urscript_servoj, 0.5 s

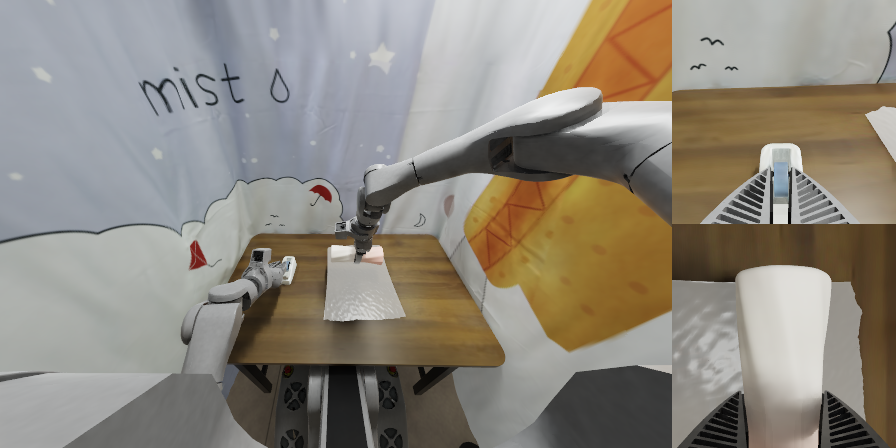R joints 28 -22 -123 -96 65 -53 9, 419 -66 110, 29 3 -96, 96 -5 29, 63. L joints 95 -3 -5 -133 11 52 -17, 372 235 107, 81 -8 -58, -9 -100 0, 14. Base. Camera -110 25 696, 78 -1 -63, -1 -100 0
servoj([0.4856, -0.3847, -2.1480, -1.6695, 1.1301, -0.9222, 0.1608]) # right
rq_move(121) # right
servoj([1.6642, -0.0503, -0.0805, -2.3145, 0.1872, 0.9068, -0.2941]) # left
rq_move(226) # left
set_base([0.000, 0.000, 0.0000])

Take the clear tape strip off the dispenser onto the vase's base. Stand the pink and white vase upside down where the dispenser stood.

servoj([0.2890, -0.5886, -1.9835, -1.9219, 1.3577, -0.9399, -0.6155]) # right
rq_move(137) # right
rq_move(242) # left
